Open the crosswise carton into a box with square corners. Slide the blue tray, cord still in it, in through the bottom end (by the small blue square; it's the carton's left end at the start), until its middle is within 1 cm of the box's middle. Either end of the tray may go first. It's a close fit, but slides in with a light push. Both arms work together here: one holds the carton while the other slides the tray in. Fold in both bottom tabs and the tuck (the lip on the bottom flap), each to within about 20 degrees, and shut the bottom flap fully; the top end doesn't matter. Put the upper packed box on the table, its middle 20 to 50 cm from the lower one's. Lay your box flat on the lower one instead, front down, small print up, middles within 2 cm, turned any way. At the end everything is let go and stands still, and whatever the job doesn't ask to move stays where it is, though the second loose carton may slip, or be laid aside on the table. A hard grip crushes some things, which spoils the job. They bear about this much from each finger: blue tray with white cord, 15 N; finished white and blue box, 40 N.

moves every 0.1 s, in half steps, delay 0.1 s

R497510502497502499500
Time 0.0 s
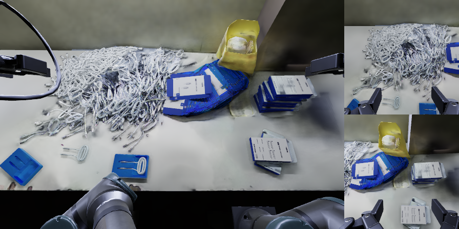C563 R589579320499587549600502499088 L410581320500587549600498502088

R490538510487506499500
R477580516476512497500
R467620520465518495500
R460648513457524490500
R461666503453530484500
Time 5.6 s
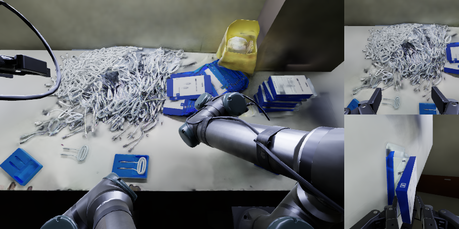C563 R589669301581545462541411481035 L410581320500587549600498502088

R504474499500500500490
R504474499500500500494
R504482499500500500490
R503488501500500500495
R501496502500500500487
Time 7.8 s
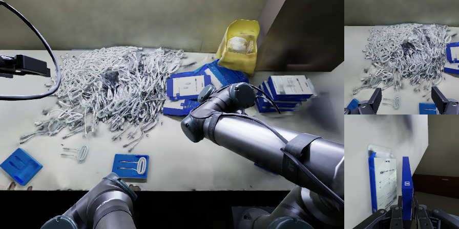C563 R590656301581545463541411481019 L410581320500587549600498502088

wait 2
R509504506
R536514517499498506490
R576526530501494512490
R619532540501488516490
R652532542503486515490
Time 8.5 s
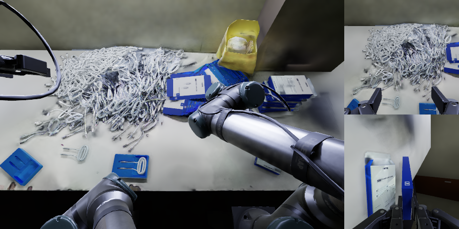C563 R602660306579550466547414482019 L410581320500587549600498502088

R680524532502484511490
R696514514503486505490
R703498492503486498490
R696482471502490492490
R680470452500492486490
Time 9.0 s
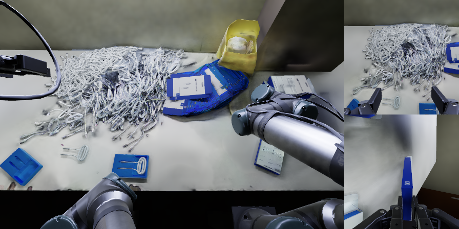C563 R645662308581553476551415486019 L410581320500587549600498502088

R652464442497496485490
R614468444497498488490
R569478460497500492490
R531490481
R508496494
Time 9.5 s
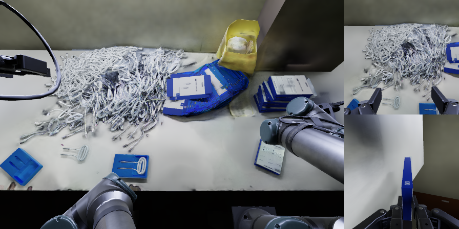C563 R669656298586546476544411488019 L410581320500587549600498502088

hold
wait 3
R500512500
R500524500
R500532500
R500532500
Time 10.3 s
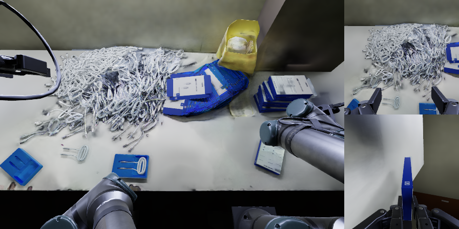C563 R669658298586546476544411488019 L410581320500587549600498502088

R500528500
R500524500
R500514500500500500514
R503508501500500500505
R503510501500500500511
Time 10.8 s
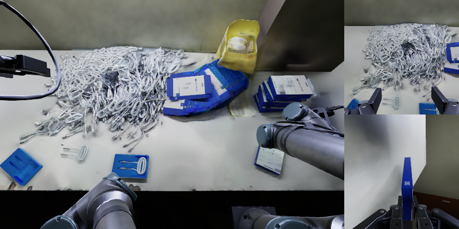C563 R669663298586546476544411488023 L410581320500587549600498502088

R500516500
R497524499500500500508
R496526501500500500506
R496530501500500500509
R495530503500500500505
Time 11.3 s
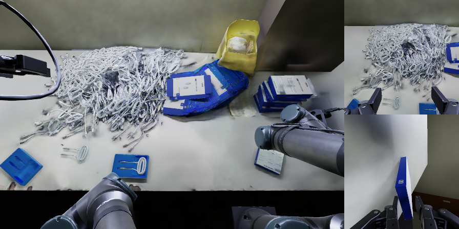C563 R669668298586546476544411488035 L410581320500587549600498502088

R494530502500500500507
R492530503
R492530503
R491530504
R483520504
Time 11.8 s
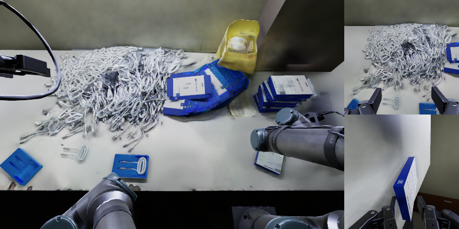C563 R668674298586545476544411488042 L410581320500587549600498502088

R476510507
R471502508
R471498510
R471492510
R471486510
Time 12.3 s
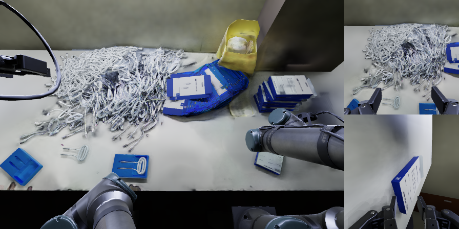C563 R663676300586545476544411489042 L410581320500587549600498502088

R472466509
R472448509
R446436513501486504500
R416436516500470510500
R396436518496460512500
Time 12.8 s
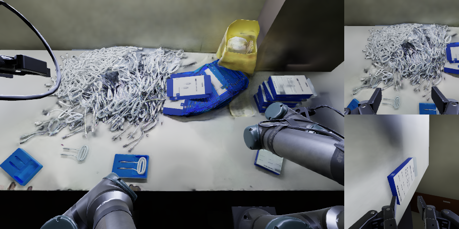C563 R654666302586547480546412491042 L410581320500587549600498502088

R396436515496460512500
R396436515496460512500
R396436515497460514500
R396436515497460514494
R395436513496460512494
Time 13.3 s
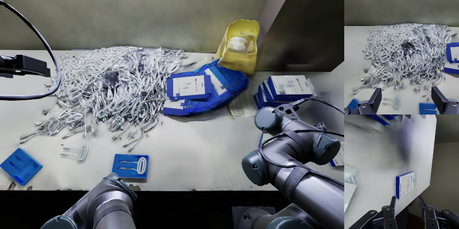C563 R630651305583555506554417510042 L410581320500587549600498502088

R395436516498458511493
R395436516498458511500
R395436516497460514500
R394436514497460514500
R394436514497460514500
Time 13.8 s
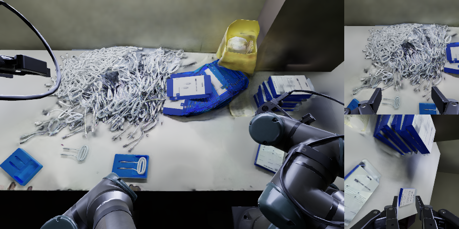C563 R606637308571563530556423530035 L410581320500587549600498502088

R394436514496458512500
R395434513496460512495
R394434512496460512495
R432458507498476508495
R471484503498490504500
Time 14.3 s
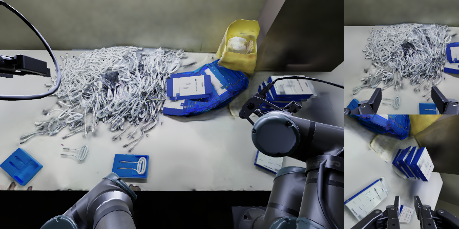C563 R583622311552570548551429548031 L410581320500587549600498502088

hold
hold
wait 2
L500508500498502501500
L503528501496510505500
L507560500491524511500
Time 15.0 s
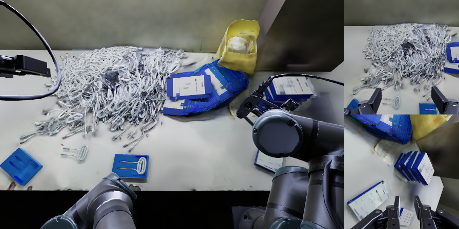C563 R581621312551571549550430550030 L410583320500588548600499500088

L512592497484536516500
L519620492479548522500
L526642485475556524500
L532658476473566528500
L537668465471572529500
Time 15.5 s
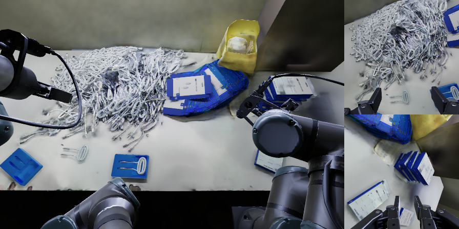C563 R581621312551571549550430550030 L414607318501594535594512467088

L541672453470576527500
L544672441469578529500
L544664429468580527500
L541654419469580526500
L535640413470576523500
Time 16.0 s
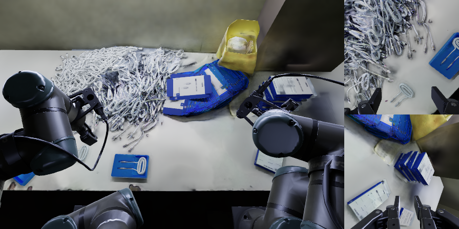C563 R581621312551571549550430550030 L424645306493599513553514416088

L531622414473570521500
L522600419475562517500
L515578429479550515500
L509556446483538511500
L505534465490524507500
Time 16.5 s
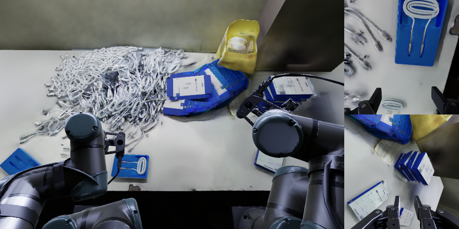C563 R581621312551571549550430550030 L429669288482598499505500400088

L501516484495510503500
L501504494
hold
hold
hold
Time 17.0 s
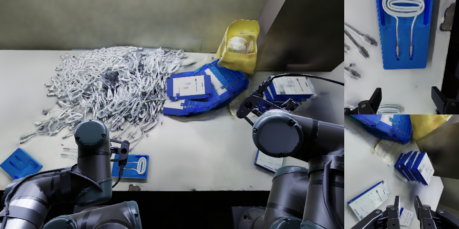C563 R581621312551571549550430550030 L430672284479598497497496400088

hold
R501498502502500499500
R507496507505502494500
R515492514508504487500
R520488523513508479500
R522482529516508474500
R520474537523508470500
R516468545528504466500
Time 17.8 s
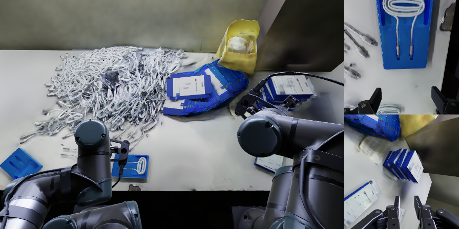C563 R585619316562558552542419541030 L430672285479598497497496400088

R507464553530500463500
R496462558532494461500
R480462562532486461500
R462466569531478464500
R443476573528470466500
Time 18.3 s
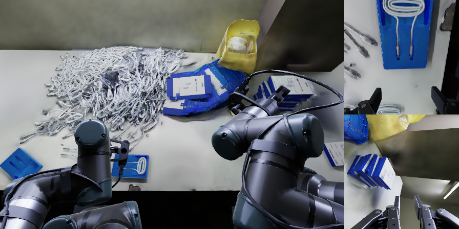C563 R584610329572524566514403519030 L430672285479598497497496400088

R427490574524466471500
R413508571517460476500
R402530569508456480500
R396552561500454483500
R397572551492454488500
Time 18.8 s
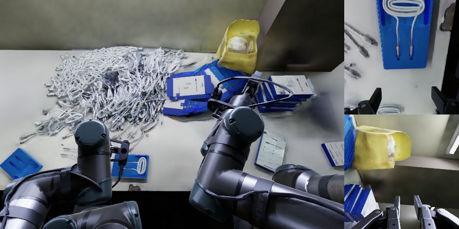C563 R566611345551500586490401505030 L430672285479598497497496400088

R403590539486456493500
R411606529479460497500
R424614516473468499500
R436618505470474501500
R449614496468478503500
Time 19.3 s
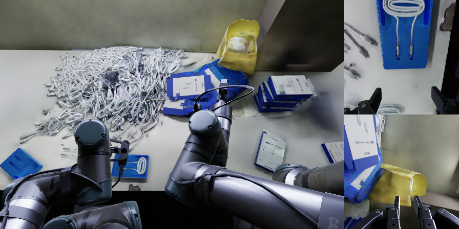C563 R544636353520514597483403518030 L430672285479598497497496400088

R463606489471482503500
R475594485472488502500
R487578485477494501500
R491558487482496502500
R496534491489498502500
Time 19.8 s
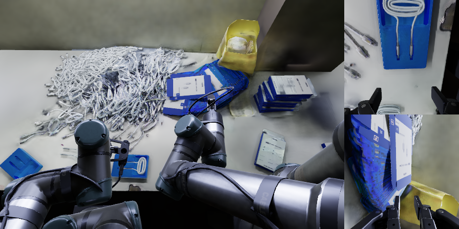C563 R538655350510533594483408534030 L430672285479598497497496400088

R499514496
R502504499
hold
hold
hold
R500510507 L500500500500500500476
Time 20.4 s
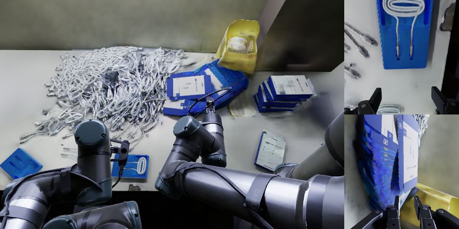C563 R538658350510536593483409537030 L430672285479598497497496400088

R499518516 L500500500500500500476
R499522520 L500500500500500500477
R500520522 L500500500500500500492
R502518525
R504512519
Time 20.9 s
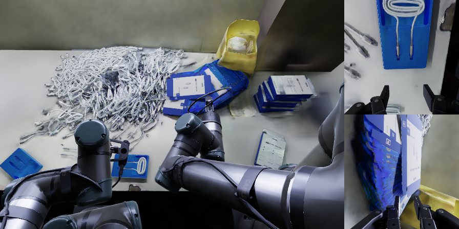C563 R537662353510536593483409537030 L430672285479598497497496400064

R502508521
R501506523
R500504529
R502502528
R501496526
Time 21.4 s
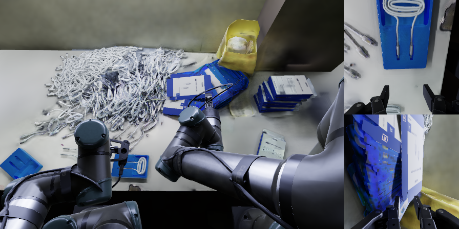C563 R538663359510536593483409537030 L430672285479598497497496400064

R501494526
R500492517500498500492
R498494508500498500492
R498494501500500500480
R500494500500500500488
